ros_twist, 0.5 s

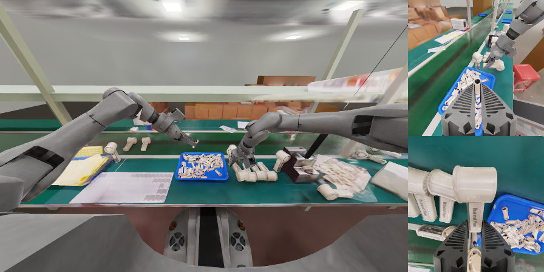R 326 -175 60, 37 10 -92, -26 97 0, 39. L 299 81 245, 26 -65 -71, -93 -38 0, 15. Base. Camera -238 27 601, 87 0 -50, 0 -100 0

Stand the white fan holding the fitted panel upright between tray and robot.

right_twist: {linear: {x: -0.045, y: 0.051, z: 0.128}, angular: {x: 0.59, y: -0.03, z: -0.62}}
right_gripper: {position: 0.000}
left_twist: {linear: {x: -0.001, y: -0.001, z: 0.003}, angular: {x: 0.00, y: 0.00, z: 0.00}}
left_gripper: {position: 0.000}
cmd_vel: {linear: {x: 0.001, y: 0.000}, angular: {z: 0.001}}
